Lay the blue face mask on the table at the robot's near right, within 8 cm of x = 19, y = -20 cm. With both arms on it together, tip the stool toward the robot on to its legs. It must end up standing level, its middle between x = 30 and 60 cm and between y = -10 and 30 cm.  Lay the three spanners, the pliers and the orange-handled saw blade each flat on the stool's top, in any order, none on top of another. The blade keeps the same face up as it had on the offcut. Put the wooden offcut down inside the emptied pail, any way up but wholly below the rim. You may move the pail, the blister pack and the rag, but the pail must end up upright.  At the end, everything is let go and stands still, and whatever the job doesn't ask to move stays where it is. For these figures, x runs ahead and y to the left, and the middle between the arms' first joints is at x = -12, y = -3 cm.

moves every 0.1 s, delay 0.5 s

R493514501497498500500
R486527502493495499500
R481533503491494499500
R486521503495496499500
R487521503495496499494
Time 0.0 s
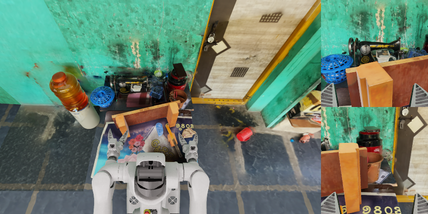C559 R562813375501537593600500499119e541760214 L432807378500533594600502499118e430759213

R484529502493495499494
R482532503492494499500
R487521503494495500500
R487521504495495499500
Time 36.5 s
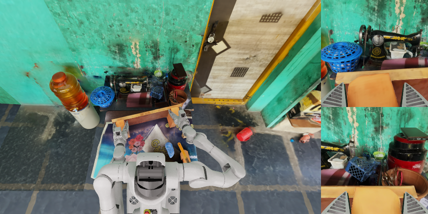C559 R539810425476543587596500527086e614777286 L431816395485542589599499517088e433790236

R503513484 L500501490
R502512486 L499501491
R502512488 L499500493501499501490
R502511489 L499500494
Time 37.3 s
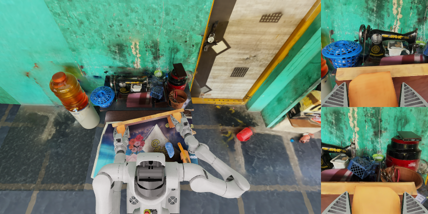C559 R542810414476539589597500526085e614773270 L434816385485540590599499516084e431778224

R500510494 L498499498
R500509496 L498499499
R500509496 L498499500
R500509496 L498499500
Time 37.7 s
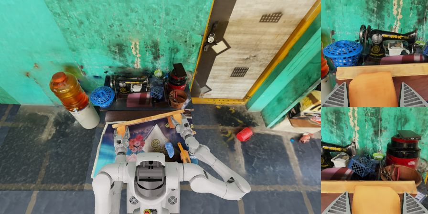C559 R542810412476539589597500526084e613773267 L434817383485540590599499517083e431775222

R500509496 L498499500
R500509496 L498499500
R500509496 L498499500
R500509496 L498499500
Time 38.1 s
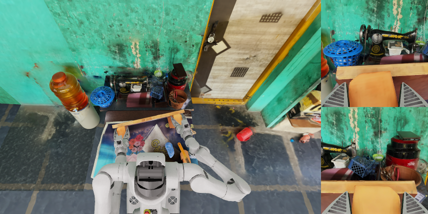C559 R542810411476538589597500526084e613772264 L434817382485540590599499517083e430773221

R500509496 L498499500
R503510484497500499504 L501501489502500501504
R506510472497500499500 L504502477
R508513465497500499500 L506504470
R508512465 L506505469501500500500
R509513464497501500500 L506506469501500500504
R509512464497501501500 L507508468
R509513465497501500504 L507510468499500500504
R509513466 L507511468
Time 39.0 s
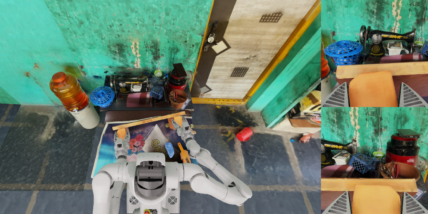C559 R544812403476540589596499527083e611769256 L436818375485538591599499517080e429765217

R508512469498501500500 L507512471498500500504
R508512472498501500504 L507513473
R507512476498501500500 L507513476498501499504
R506512478497501500504 L506513478497501499500
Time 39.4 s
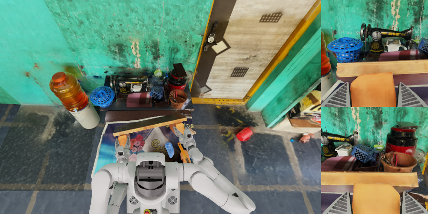C559 R548817389476543587596499526080e607761241 L438821363485538591599499517074e427753211

R506512480497500499500 L506513480496500499500
R505512481497500499500 L506514481496500499504
R504511484498500499504 L506513483496500499500
R504510485498500499500 L505512485496500499500
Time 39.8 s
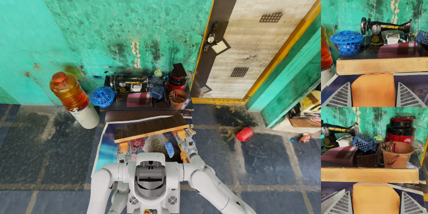C559 R551823377477547586597500526077e603752231 L441826352485540590599500517071e426745209

R504509487497500499500 L505511486496500499500
R503509488496500499500 L505511487496501499500
R502507491500500500500e494497494 L504510490500501500504
R502505493503501501504e491500492 L504508492503500500500e504506500
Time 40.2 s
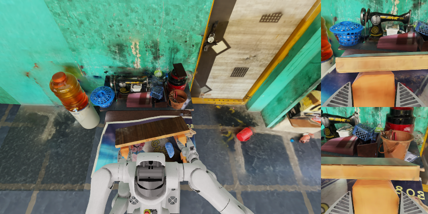C559 R553829370478551583597500526075e602747227 L442832345485545588599500517069e425741209

R501503496508501502500 L503506494507500501500e504513502
R500501499511500503500 L503504496510500501500
R495500501511500503500 L498504497510501501500
R490499501509500503500 L492503499509501501500
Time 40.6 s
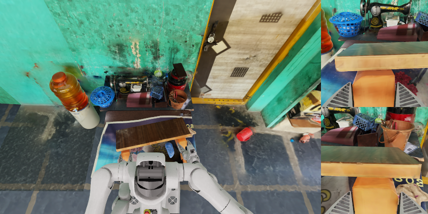C559 R555835363479556580596499526074e600744225 L444837338486550586599500517068e426740209

R485499501508500502500 L487502499507500501500
R483499501508500502500 L485503498506500500500
R479499502508500502500 L481503498506500500500
R477498502507500502500 L479503499506500500500
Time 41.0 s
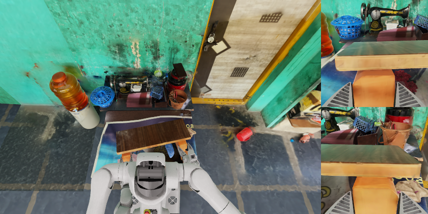C559 R555839359478548585597500525073e596746222 L444841335485541590599500517067e426745210

R474497503506500502500 L476502500506500500504
R472496504506500502500 L474501500505501501500
R471495509506500501500 L473500507504501501500
R471494515506501501500 L473500514504501500500
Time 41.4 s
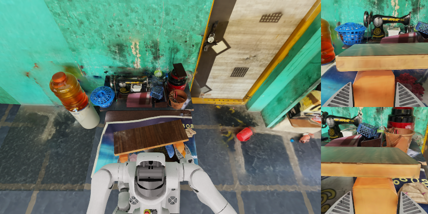C559 R548842356477540589597500525073e591751221 L437844333484534593599500517066e422751212

R471494519506501501500e476526502 L473500519504502500500
R471494520505501501500e475526503 L473500522504502500500
R482493516504501501500 L484498516503502500500
R483494517504502501500 L485498518503502500500
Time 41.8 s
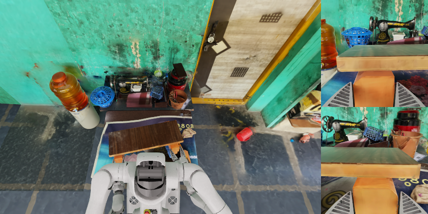C559 R537844356476536590597500525073e584759220 L426846333484528595599500517066e417755215

R478495520504502501500 L479499523503502500500
R480494519504501501504 L482498521503502500500
R483494521504502501500 L485498524503503500504
R481496523504502501500 L482500528503503500500
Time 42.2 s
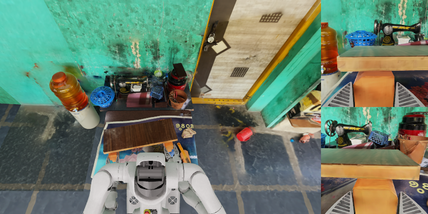C559 R528845360477532592597500524073e577766220 L416846338485525596599500516065e410758219

R483495521504502501500 L485499525503502501500e491510512
R484494522504502501500 L485498526503502501500e492511512
R481495524504502501500 L483499530503503500500
R485494520504502500500 L487498524503502500500
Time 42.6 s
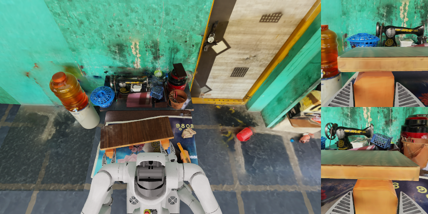C559 R519846366479530593598500522072e570774223 L408847347487522597599499513065e404761224

R490494522505502500500 L492498527503502500500
R492496526505502501500 L494500533503503500500
R493495530505502501500 L495499538504504500500
R494493529505503501500 L496497538505503501500
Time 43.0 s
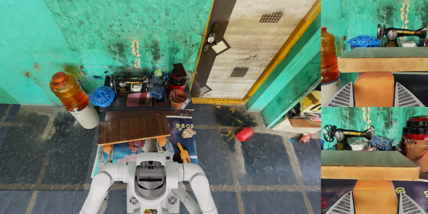C559 R513847372481527594598500520072e564780226 L401848355489520597599500511064e400765229

R495493527505503501500 L497497535505503501500
R496494526506502501500 L498498533504503500500
R496493524506502501500 L498497531504503500500
R496493523506502501500 L498497529505502500500e504519518
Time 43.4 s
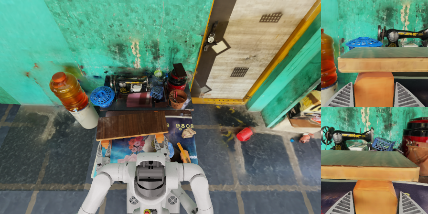C559 R509849381483524596598499517071e558787233 L396850367492517598600499508064e397771237

R497496514504501501500 L500499519503501500500e504513511
R498498507501501501500 L501501509501501499500
R499506499497501500500 L502509500496501499500
R500511496495500500500 L502513497493501500500
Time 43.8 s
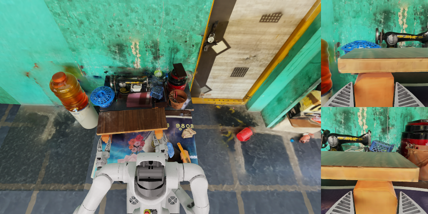C559 R508850389486520597599499515071e554792238 L395851378495513599600500505064e395777244

R500506496497500500500 L503509497494501500500
R499503497498500500504e496498497 L503507497496501499504
R500507496e496498498 L503511495496500499500
R500510495498500500500 L503513495495500500500
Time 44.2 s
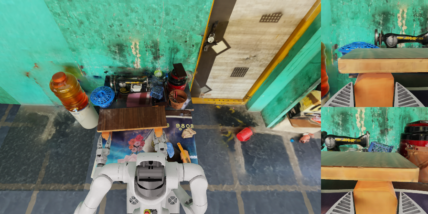C559 R507852393487519597599499513071e551795242 L394853384496512599600500504063e396781248

R500510495 L503513495496501500500
R500512495 L503515494496501500500
R500514494 L503517494495501499500
R500516494497499499500 L503519493495501499500
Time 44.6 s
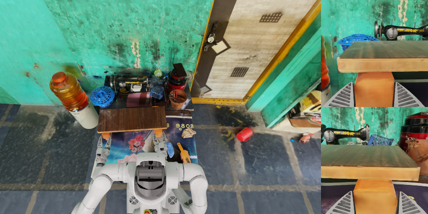C559 R507855392488524596599500513071e550794241 L394856383496519598600500504063e393778247

R500517493496499499500 L504520493494500499500
R500519493496500499500 L504522492494500500500
R500521492496500499500 L504523492494501500500
R500500500500500500500 L500500500500500500500
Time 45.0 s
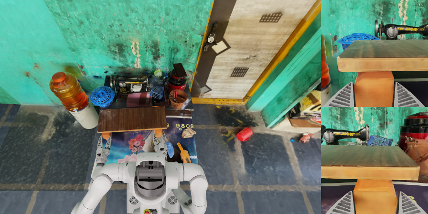C559 R507855392488523597599501512071e549794241 L394856383496520598600500504063e393777246

R500500500 L500500500500500500500
R500502498 L501498500
R500501498 L501497501
R500501498
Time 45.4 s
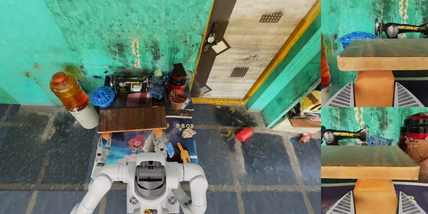C559 R507855392488523597599501512070e549794241 L394856383496521598600500504063e393776246

R500501498
R500501498
R500501498
R500501498500500500540 L500499501500500500540
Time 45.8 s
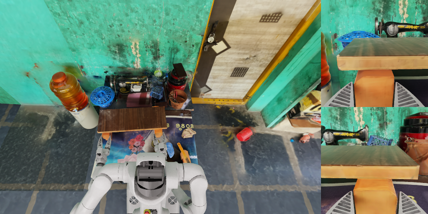C559 R507855392488523597599501512070e549794241 L394857383496522597600500504063e392776246

R500501498500500500540 L500499501500500500540
R500501499500500500524 L500500500500500500533
L500501499500500500513
L500501499500500500506
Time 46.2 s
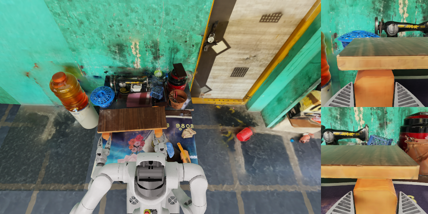C559 R507855392488523597599501512070e549794241 L394857382496522597600500504063e392776246

hold
hold
hold
R503493487 L500497486
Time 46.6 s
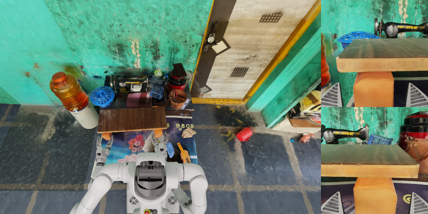C559 R507856391488523596599501512108e550794241 L394856383496522598600500504107e392775246

R505487473 L501493472
R505485466 L501492465
R520481472496501499500 L496485461
R535476479493503499500 L489477457
R539480487492503499500 L488477462
R534486493492502499500 L489480468
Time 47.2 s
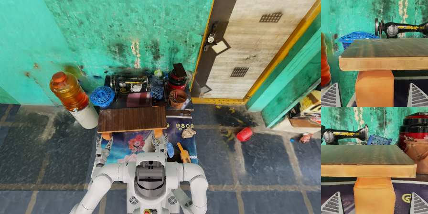C559 R508853387488523597599501512109e552791237 L393855378496521598600500504107e392772243

R532487497492502499500 L490481472
R532485499493502499500 L490481472
R532485500493502499500 L489480473
R532486500493503499500e498490493 L489480473e503474487
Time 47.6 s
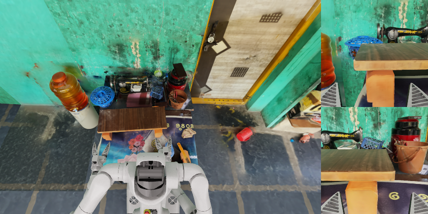C559 R519845379492530595600501508109e557782227 L390846363496521598600500504107e392762235

R530486506493502500500e494500499 L489481473e504475487
R530488513492502501500 L488481472
R529487516493502501500 L488480473
R525487524495501502500 L494489484
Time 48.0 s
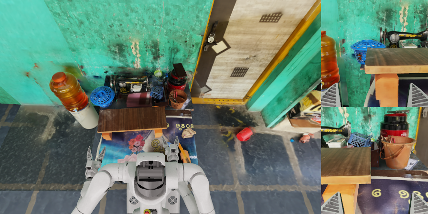C559 R533839379495539592600501505109e560777223 L384838352496521598600500504107e391751230

R521490530495501502500 L499497494
R518490533496501502500
R514490537497500503496
R511492539497500503500
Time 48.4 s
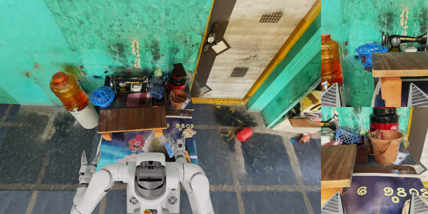C559 R545834382497549587600502502109e559780226 L380829342496521598600500504107e391743227

R510494540497500503500
R510495540498500504493
R510495540498500504493
R509496539497500503500
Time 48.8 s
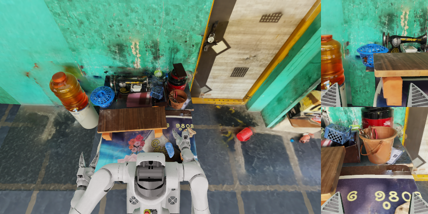C559 R552833392496555583600505501108e556793240 L379829340496522598600500504107e391740226

R509495539497500503493e517509561
R509495539497500504492e533503555
R516497539497500502500
R516497539497500501493
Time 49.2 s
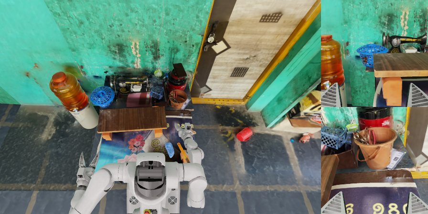C559 R556833408493560580599511501098e555806268 L379829340496522598600500504108e391740226

R514496538497500502493
R514496538497500502500
R511497538497500503493
R511497538497500503492
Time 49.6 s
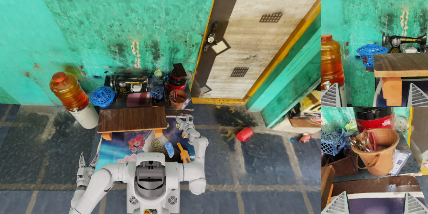C559 R557832421488563577599517501090e560808287 L379829341496522598600500504108e391739226

R508496535497499503500e521483535
R506495523e521486521
R512495520500501500493
R507497519499500501493
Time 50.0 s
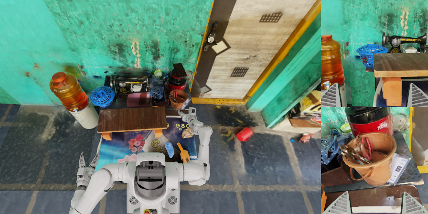C559 R562833436486566573598521500081e569805305 L379829341496522598600500504108e391739226

R506497519e516487516
R505496516499500501500e519487511
R509497512
R508496511
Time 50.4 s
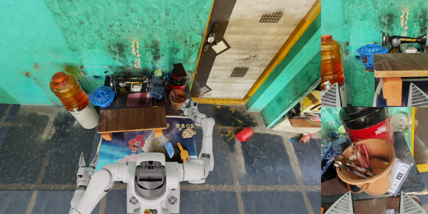C559 R564833447483569571597524500073e576800317 L379829341496522598600500504108e391739226

R503497509500500501500
R503498507e517490503
R503498507e520489501
R510497507500501499500
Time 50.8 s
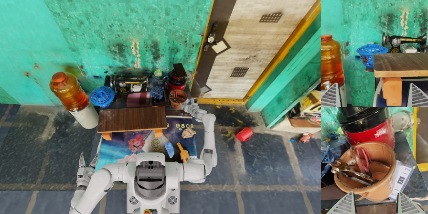C559 R565833453481570569597526500068e580796322 L379829341496522598600500504108e391739226

R506497507
R501498505
R500498503e510493501
R501498502e510494500
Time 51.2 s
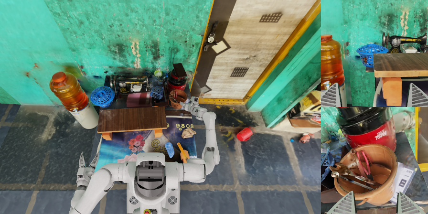C559 R565833456480570569596527500068e584793324 L379829341496522598600500504108e391739226

R506497502
R502498501
R501498501
R502498501
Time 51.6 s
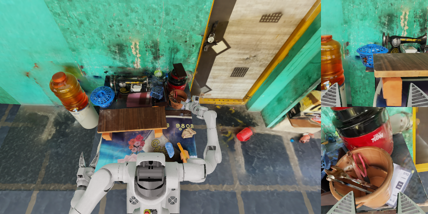C559 R565833457479570568596528500068e587791325 L379829341496522598600500504108e391739226

R502499501
hold
hold
hold
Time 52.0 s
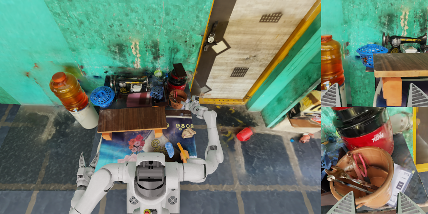C559 R566832457480570569596527500068e589790325 L379829341496522598600500504108e391739226

hold
R504504514
R508508528499500501500
R509508534
R510506536
R509508535
R506507531
R502511523
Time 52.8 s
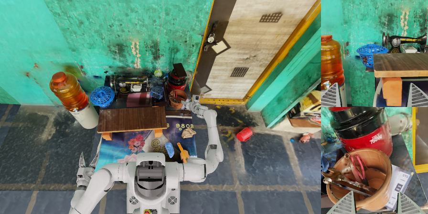C559 R568835462480571568596528500068e588788328 L379829341496522598600500504108e391739226

R498517517
R495521511
R494520508
R494513504
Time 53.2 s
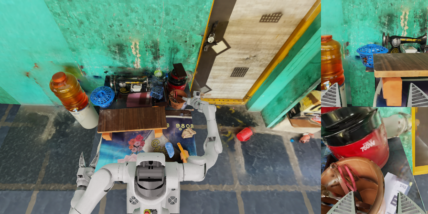C559 R572839474480571568596528500068e586783337 L379829341496522598600500504108e391739226

R496505501
R497501500
R497502500500500500460
R497502499500500500460
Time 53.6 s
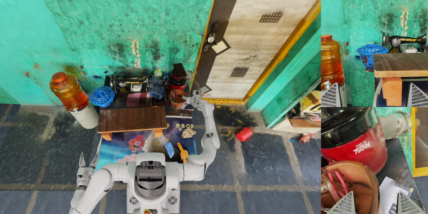C559 R572846480480570568596528499068e583781342 L379829341496522598600500504108e391739226

R497503499499499500460
R498502499499499500476
R500501500500500500487
R498500499500500500493
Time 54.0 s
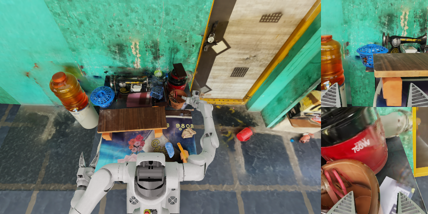C559 R572847481480570568596528499048e581781343 L379829341496522598600500504108e391739226

R498500499500500500493
R499500500500500501493
R499492500
R499483500
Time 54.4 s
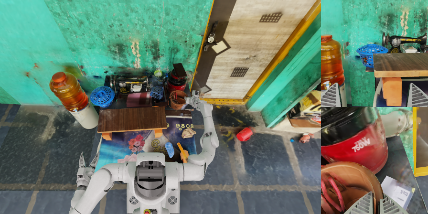C559 R571848481480570568596528500008e581780343 L379829341496522598600500504108e391739226

R500475501
R501473503
R501481504
R501489504
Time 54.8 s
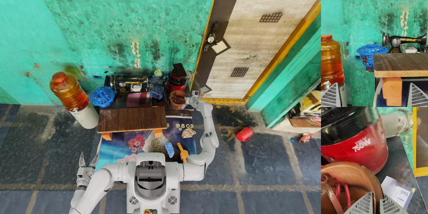C559 R571848480480571568596528499008e581780343 L379829341496522598600500504108e391739226

R501493503
R501493503
R501493503
R501495502
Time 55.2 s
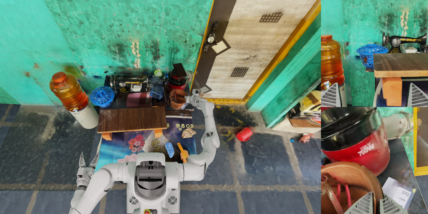C559 R571841480479571567596528500008e582779343 L379829341496522598600500504108e391739226

R501497502
hold
hold
hold
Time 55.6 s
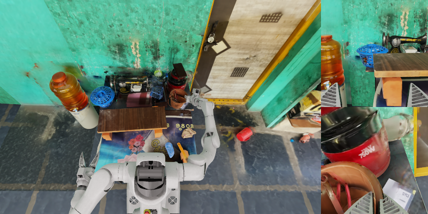C559 R571840480479571568596528500008e583779343 L379829341496522598600500504108e391739226

hold
R499501485500501500493
R499501470500503500493
R498508465
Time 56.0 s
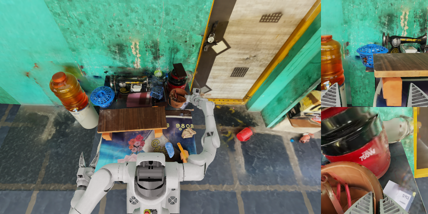C559 R571840481479570568596528500007e583780342 L379829341496522598600500504108e391739226

R497512462498502499493
R498508461498503499493
R496509464498502499493
R494510463499502500493
R495507461499503500493
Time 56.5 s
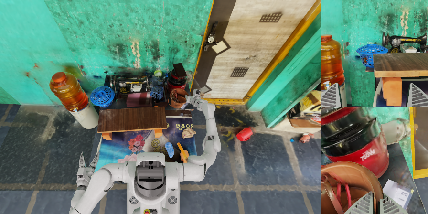C559 R571837475481569570596529497007e585783337 L379829341496522598600500504108e391739226

R495508465
R494508465499502500493
R496506462499503500493
R495507465499503500493
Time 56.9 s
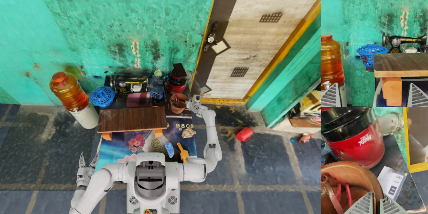C559 R571838461485570570596528492007e587791324 L379829341496522598600500504108e391739226

R496507465499503500493
R496505463499503500493e502508464
R496505467499502500493e502505467
R498505467500503500493
